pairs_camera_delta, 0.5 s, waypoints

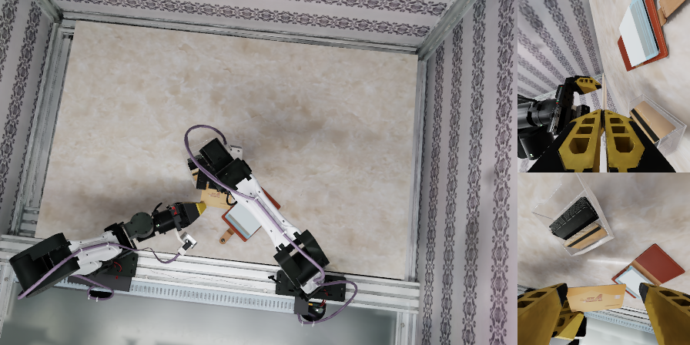R -98 33 1340, -21 13 97, 97 15 19, 92. L -156 93 1335, 90 -35 27, -29 -1 96, 1. Camera 1451, 0 -18 -98

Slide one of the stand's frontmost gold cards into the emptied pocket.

R: position x=-4 y=-1 z=-5 rotation rx=+1.9 ry=-1.9 rz=+1.4 grip=+1 | L: position x=+2 y=-2 z=-7 rotation rx=+0.3 ry=+1.5 rz=-0.3 grip=-1
